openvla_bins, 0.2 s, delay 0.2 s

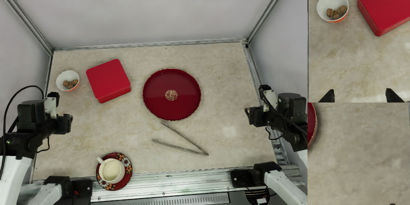R 399 28 772, -10 -26 96, 99 -13 6, 58. L -354 60 757, 2 -20 98, 100 3 -1, 60. Camera 927, 0 -40 -92

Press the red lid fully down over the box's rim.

128 128 128 128 128 128 169 126 133 128 129 127 128 170
